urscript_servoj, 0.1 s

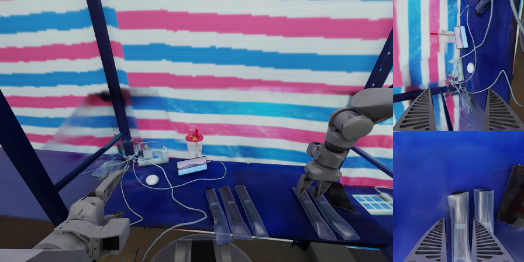R joints 36 -67 -144 -87 139 -55 -32, 217 -431 41, 9 -1 -100, -13 -99 0, 59. L joints 153 -17 -14 -164 83 -21 -27, 108 260 173, 93 0 -38, -38 3 -93, 119. Base. Camera -241 25 565, 89 0 -45, 0 -100 0
servoj([0.6314, -1.1768, -2.5109, -1.5259, 2.4175, -0.9631, -0.5546]) # right
rq_move(130) # right
servoj([2.6731, -0.3008, -0.2470, -2.8694, 1.4410, -0.3653, -0.4655]) # left
rq_move(2) # left
set_base([0.000, 0.000, 0.0000])

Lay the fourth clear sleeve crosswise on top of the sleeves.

servoj([0.6269, -1.1782, -2.5108, -1.5269, 2.4104, -0.9631, -0.5497]) # right
rq_move(127) # right
set_base([0.000, 0.000, 0.0003])
